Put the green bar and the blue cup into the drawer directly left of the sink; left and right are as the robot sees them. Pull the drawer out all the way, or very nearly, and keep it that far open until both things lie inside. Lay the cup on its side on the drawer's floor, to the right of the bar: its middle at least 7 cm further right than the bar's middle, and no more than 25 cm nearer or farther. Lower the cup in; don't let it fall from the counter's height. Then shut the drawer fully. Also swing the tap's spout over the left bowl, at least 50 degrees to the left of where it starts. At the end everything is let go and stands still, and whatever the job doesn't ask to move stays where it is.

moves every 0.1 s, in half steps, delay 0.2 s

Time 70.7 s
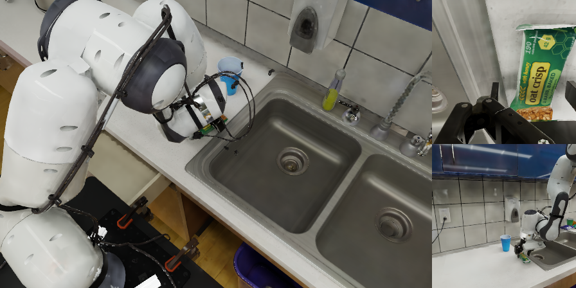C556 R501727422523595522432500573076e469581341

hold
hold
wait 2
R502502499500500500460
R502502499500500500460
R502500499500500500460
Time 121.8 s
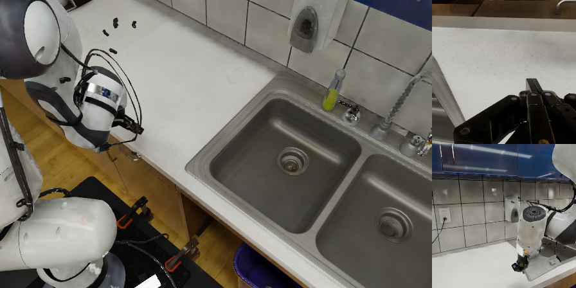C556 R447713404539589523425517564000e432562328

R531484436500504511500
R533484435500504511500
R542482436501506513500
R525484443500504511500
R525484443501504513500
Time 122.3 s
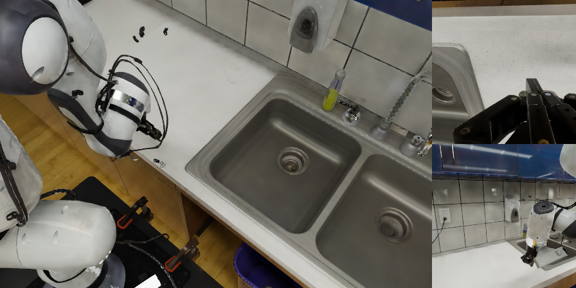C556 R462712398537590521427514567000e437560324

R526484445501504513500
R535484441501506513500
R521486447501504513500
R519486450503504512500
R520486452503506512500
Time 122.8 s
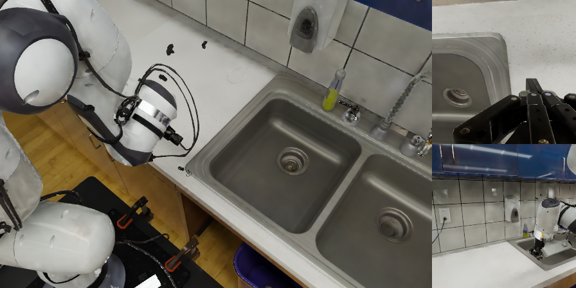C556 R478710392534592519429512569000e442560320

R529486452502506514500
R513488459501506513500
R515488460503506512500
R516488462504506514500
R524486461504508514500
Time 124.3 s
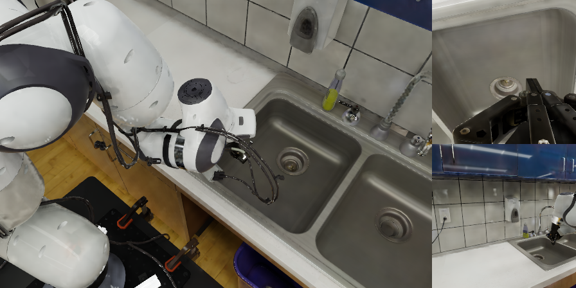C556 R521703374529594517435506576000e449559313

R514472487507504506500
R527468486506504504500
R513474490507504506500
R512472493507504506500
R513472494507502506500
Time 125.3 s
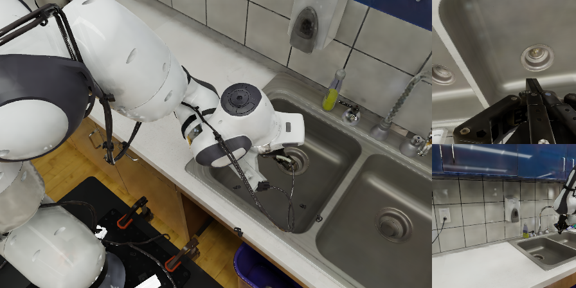C556 R548690364537590522439505579000e450559311

R576428499517504495500
R580426504519502494500
R582428508519502494500
R584430513520502491500
R589432518520502491500
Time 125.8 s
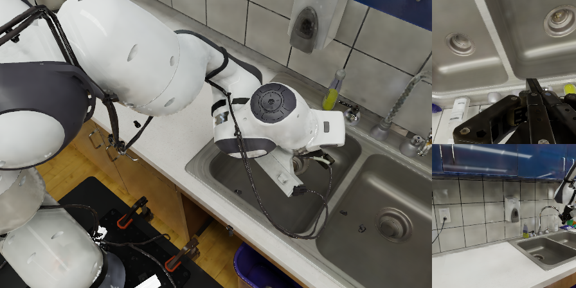C556 R569675358547584527443506582000e452559310

R590434521520500491500
R594436524522500490500
R588442527521500493500
R581448530521500493500
R546472539517498499500
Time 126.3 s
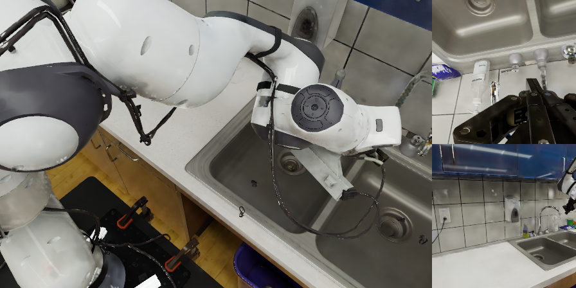C556 R592657352558575532446506584000e457561311

R512494547514496502500
R485510555512496508500
R472516556512496508500
R467516554512496508500
R465514550510496509500
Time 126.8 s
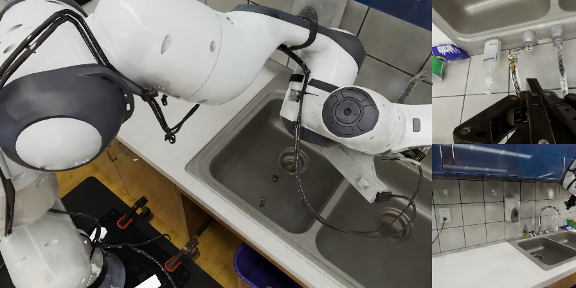C556 R604650350563570534447506585000e462563312

R469510540508496508500
R477506523507498506500
R482504510504500505500
R488502503
R489500500
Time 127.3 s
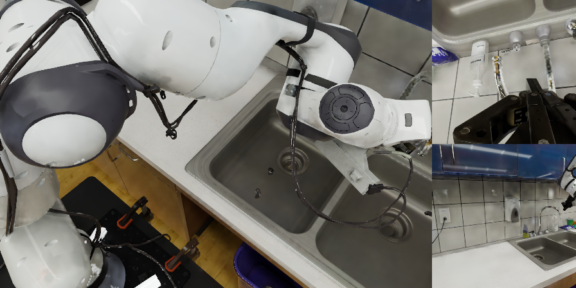C556 R601652357560570538445501584000e462564313

R490498498
R492496497
R494496496
R497496497
hold
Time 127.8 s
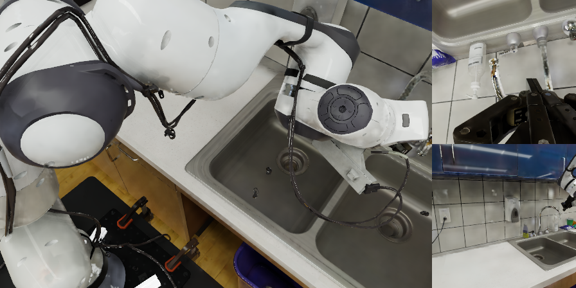C556 R600653357559571539445500584000e461563313

hold
hold
hold
hold
hold
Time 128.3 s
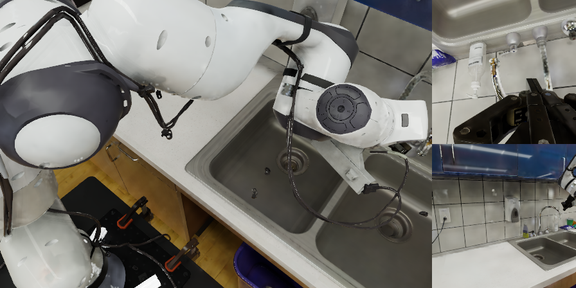C556 R600652357559571539446500584000e461563313

R523508503500500500540
R544514507500502500540
R566520510500502500540
R585524515500502500540
R597530516500500500540
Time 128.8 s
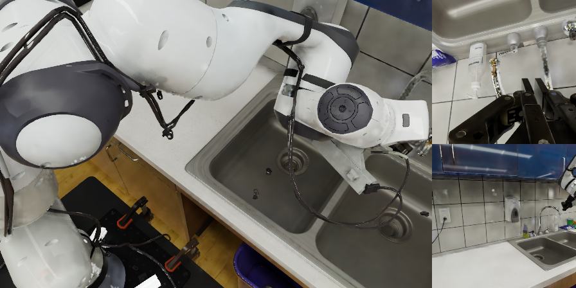C556 R601652357559571538446500584015e462564313

R602532518499500498540
R606532517499500498540
R605532519499502498540
R604534524502502499534
R602538527502500499525
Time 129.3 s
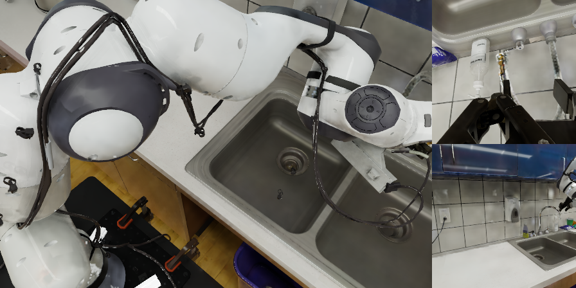C556 R612656359559571538446500584057e471570318

R600542533502500499517
R599546537501500497508
R593548542
R591550547
R566542545
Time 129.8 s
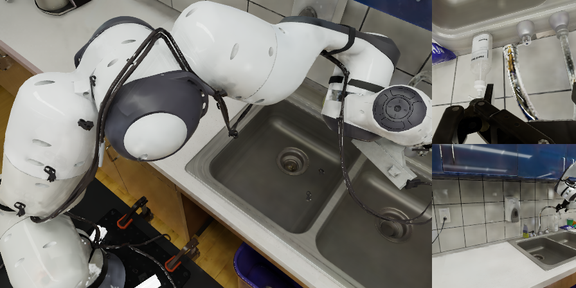C556 R625661364559571538446500584087e480579324

R543532544
R522522540
R508512538
R490508537
R475506533502504499500
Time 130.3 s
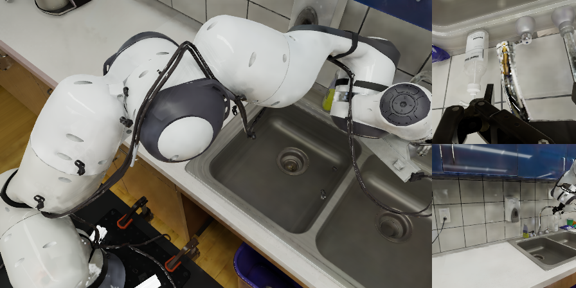C556 R631667371559571538445500584087e486587328

R457506532
R436506539
R415506550
R401506563503500501500
R394504577
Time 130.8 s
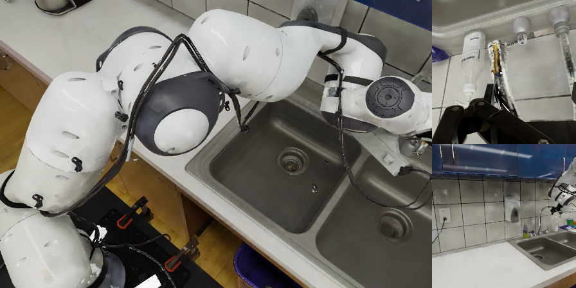C556 R627667374561571536447502585087e483585330

R393504589505500502500
R396504601508498503500
R400502612508498503500
R410502618506498504500
R422502602
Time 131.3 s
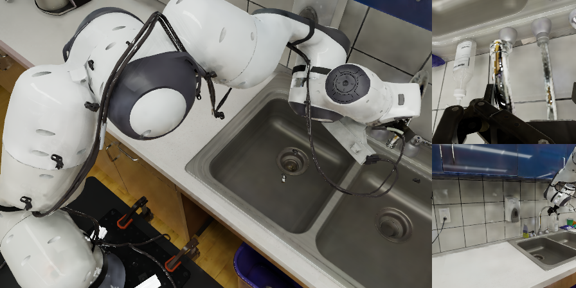C556 R612667381562571534450502586087e475579331

R441504574
R454504555
R468502542499506498500
R476502539499506498500
R470492511498506496500
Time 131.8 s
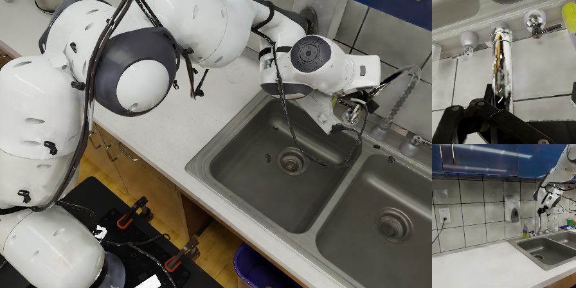C556 R598667401559572537448499585087e468577337

R463484486
R451472463
R437462451
R431456452
R431460456
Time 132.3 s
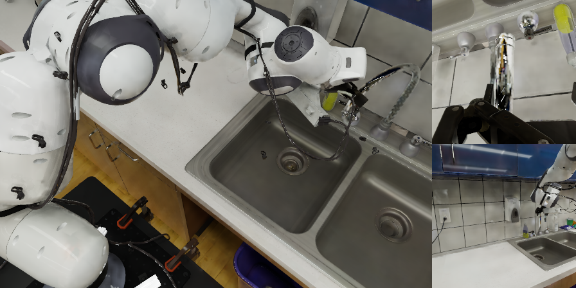C556 R592665402561571535450501587087e462575339

R445472470
R454480474
R462484478
R469484479
R472484482
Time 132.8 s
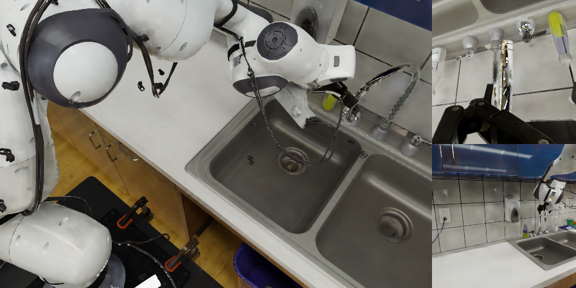C556 R583659397561571535450500587087e454567331

R476484486
R479482487
R480482489
R482482488
R485484491
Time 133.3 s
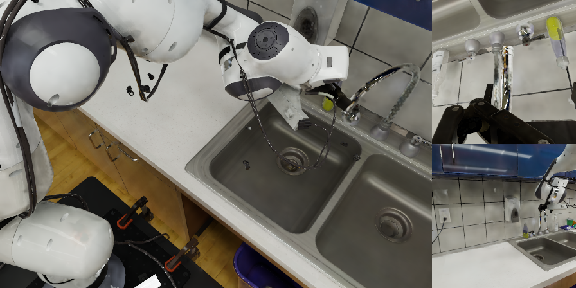C556 R579657394560572534450500587087e451565328

R490486493
R495488498
R497490499
R500490500
R502490499
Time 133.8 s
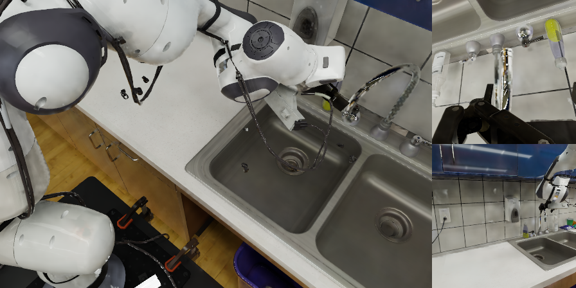C556 R576656393560572534450500587087e449563326

R500490500
R501494502
R499496503
hold
hold
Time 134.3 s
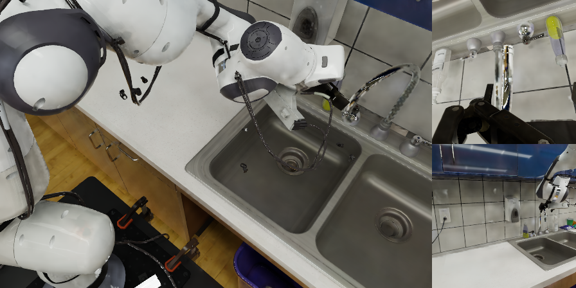C556 R576655392562571534451500587087e449563326

hold
hold
hold
hold
hold
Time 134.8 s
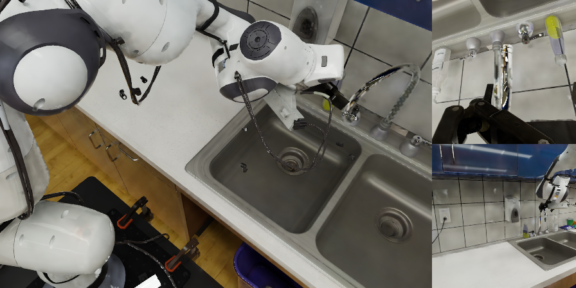C556 R576655393562571535451500587087e449563326

hold
hold
hold
hold
hold
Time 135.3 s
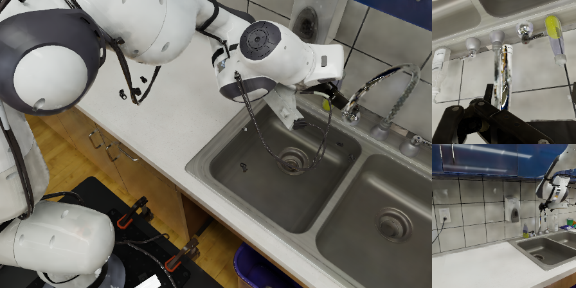C556 R576655393562571535451500587087e449563326

hold
hold
hold
hold
hold
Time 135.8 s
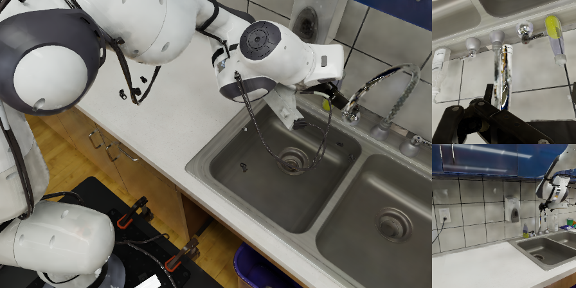C556 R576655393562571535451500587087e449563326

done
